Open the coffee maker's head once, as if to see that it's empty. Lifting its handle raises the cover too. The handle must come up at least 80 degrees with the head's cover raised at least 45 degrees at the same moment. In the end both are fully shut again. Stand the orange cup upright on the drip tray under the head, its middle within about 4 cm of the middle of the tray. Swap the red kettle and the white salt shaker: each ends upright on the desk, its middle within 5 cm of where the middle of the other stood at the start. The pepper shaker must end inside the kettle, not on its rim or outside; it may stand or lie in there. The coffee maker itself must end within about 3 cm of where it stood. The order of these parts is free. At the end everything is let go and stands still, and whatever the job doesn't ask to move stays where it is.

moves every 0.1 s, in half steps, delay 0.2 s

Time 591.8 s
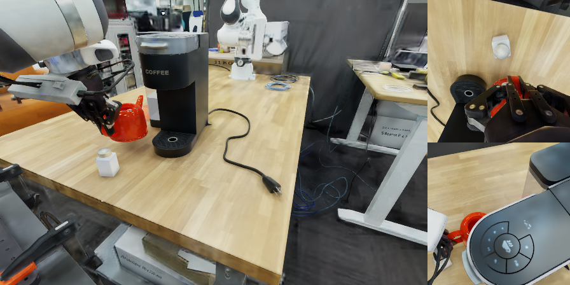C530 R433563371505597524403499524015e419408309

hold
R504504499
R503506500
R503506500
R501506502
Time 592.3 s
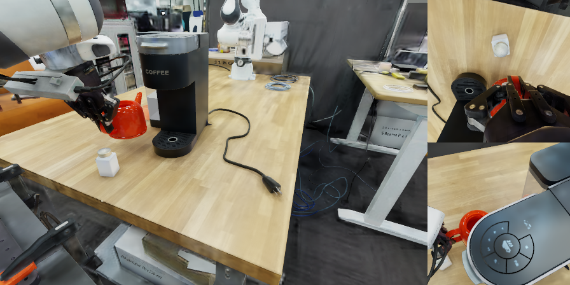C530 R433561371506597525403500524015e418407307

R498506501
R498506501
R500506500
R500506500
R500506500
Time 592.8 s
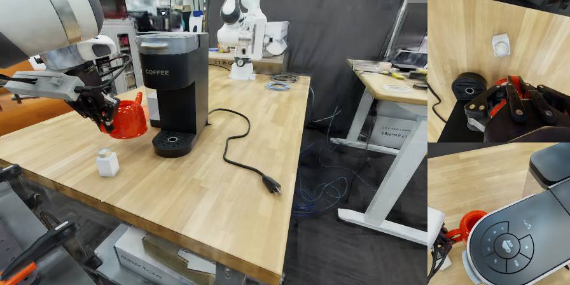C530 R433561371506597525403500524015e418407307

R501504502
hold
R502500503
R504498505
R502498503
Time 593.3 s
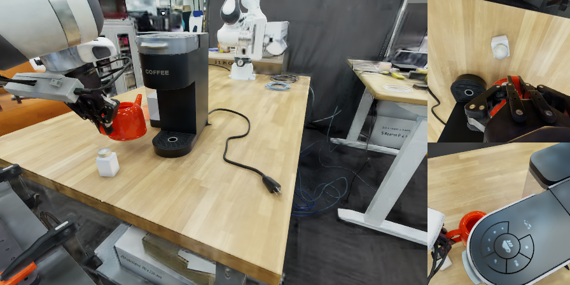C530 R433562371506597524403500524015e419407307

hold
hold
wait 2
R479500521
R457502543
R449502552
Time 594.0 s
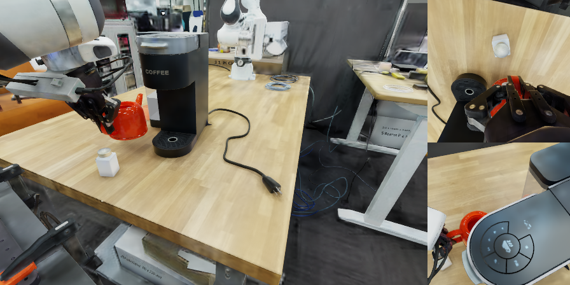C530 R433562371506597525403500524015e418408308

R437502563
R431502568
R428502570
R446502554
R447502556
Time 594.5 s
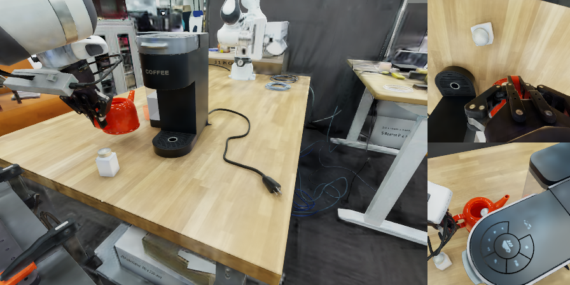C530 R424562381506597525403500522015e417408311

R447504559
R438504567
R449504555
R447504559
R447506563
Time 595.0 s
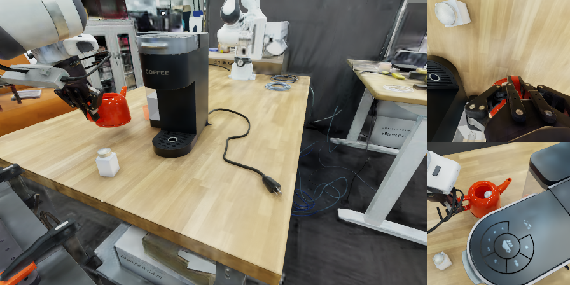C530 R413562392506597525403500522015e415409316

R445506573
R455506560
R453506564
R454508568
R451508578
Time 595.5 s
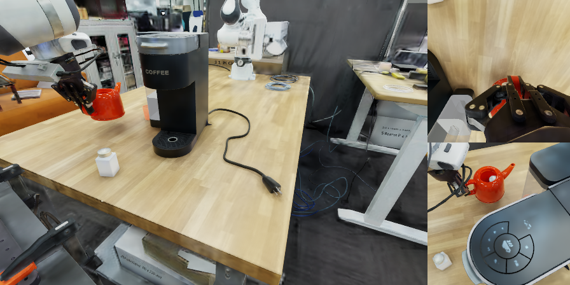C530 R404561403506596526403500523015e414412322

R457508563
R458508567
R459510572
R456508581
R463508566
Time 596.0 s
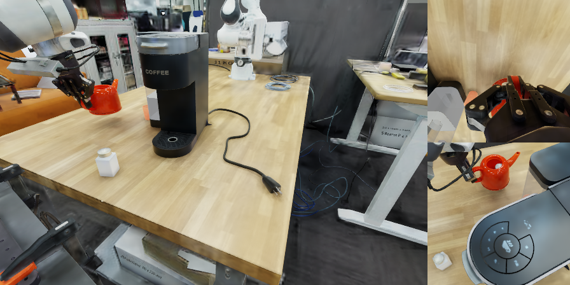C530 R397561415506596526403500524015e414416328

R462510569
R462512575
R459510584
R464510568
R466530561
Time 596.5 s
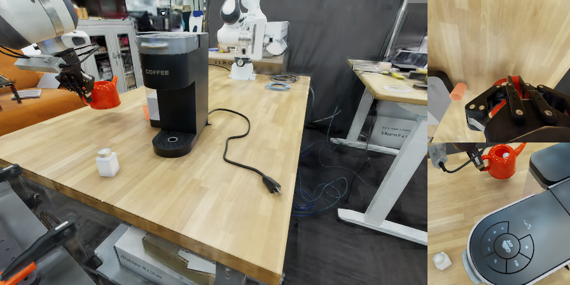C530 R390561429506596526403500525015e415421334

R468548557
R478562540
R485570527
R495564514
R500554510
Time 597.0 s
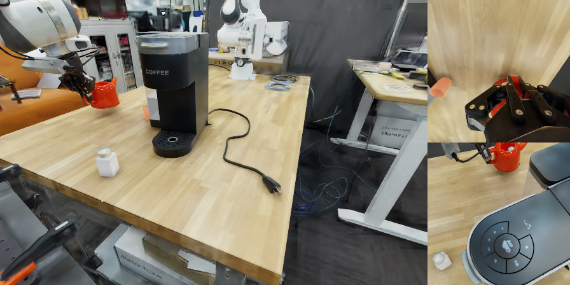C530 R385566439505597525403499524015e415429342

R499534508
R497518510
R496508508503500498538
R496506505502500499538
R497504502502502499537
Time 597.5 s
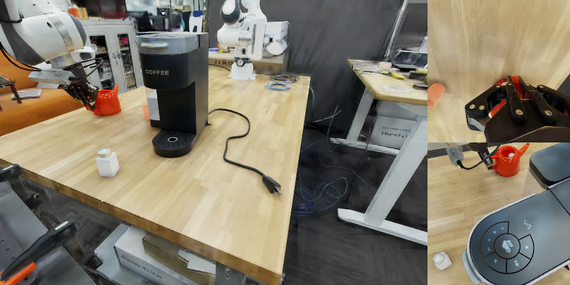C530 R385573440506597524403500524016e415434346

R496504501502502499528
R496466501502502499519
R497426500500500500510
R514394499503510500500
R532372493503520498500
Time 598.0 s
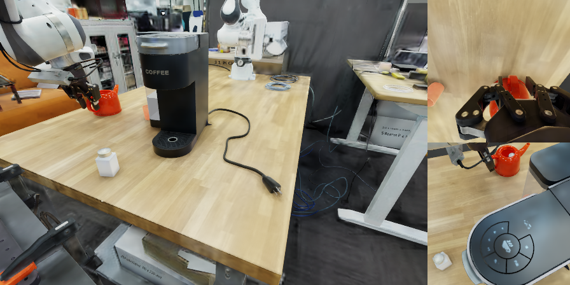C530 R384573441506597525403500524052e414434346

R557398479502534493504
R571432468502544493500
R575462463502552493506
R576480464501554494500
R578486470501556492505
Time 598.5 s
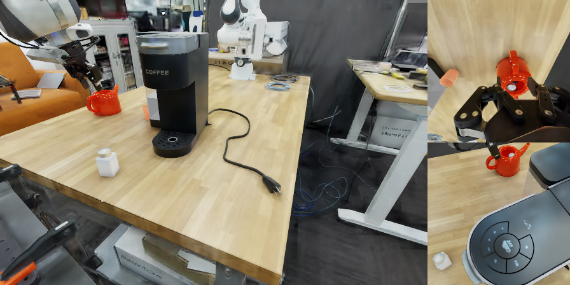C530 R390556445510595530408498540057e412425340

R575486476503556490500
R573486480503556488505
R573486484503556488500
R574488488505556486505
R575492490505556486500
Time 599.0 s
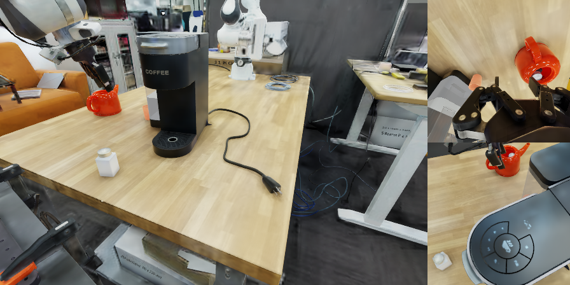C530 R403556443522594526428498569064e410423338

R577498492502556486500
R574504491502556486500
R572512495500556487505
R568522496500556490505
R546524495498540494500
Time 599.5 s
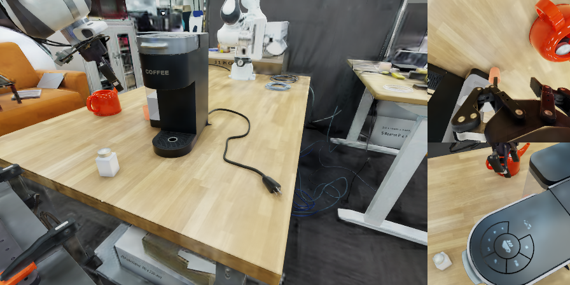C530 R416555443537591520457499590069e407423339

R541526494496536495500
R537526492496536495500
R537522492496536495500
R527520492496528498500
R522518493494524499504
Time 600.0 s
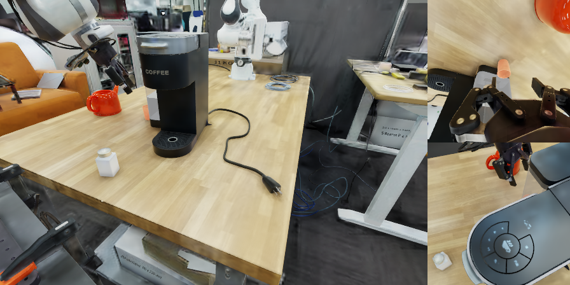C530 R426557443546588511480498598073e407427343

R518518491494522499500
R519516488494520499500
R517518489493520500500
R516518488493520500500
R516516488493520500500
